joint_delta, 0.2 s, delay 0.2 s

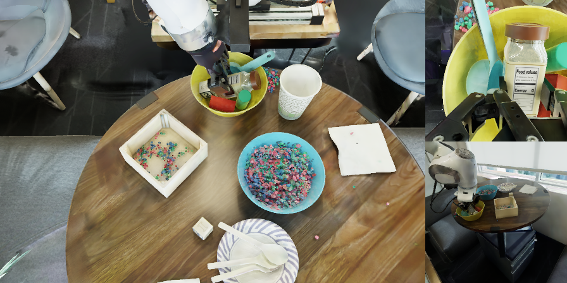R joints -11 -1 -5 -141 30 132 52, 446 -59 54, 2 39 -92, 100 -3 1, 41. Camera 938 -98 728, -45 0 -89, 0 100 0

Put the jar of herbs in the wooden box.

R498494500508488483514460
